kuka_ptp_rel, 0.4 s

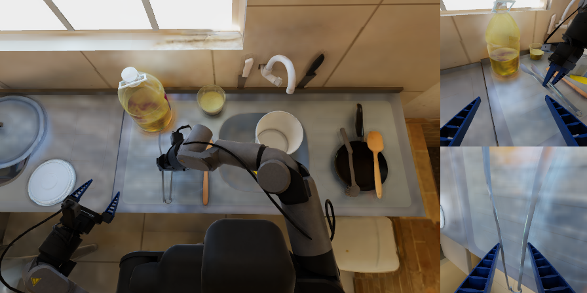R joints -115 -14 100 -68 51 -42 150, 337 231 63, -4 49 -87, 8 -87 -49, 46. L joints 26 22 70 -124 -67 -80 -39, 245 412 182, 89 -36 -27, -38 -93 -1, 101. Camera 137 2 999, 30 3 -95, 1 -100 -3

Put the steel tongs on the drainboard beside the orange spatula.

R: PTP_REL {A1 2.88, A2 1.98, A3 1.34, A4 1.77, A5 0.84, A6 1.99, A7 -1.32}
R: GRIP(7.5)
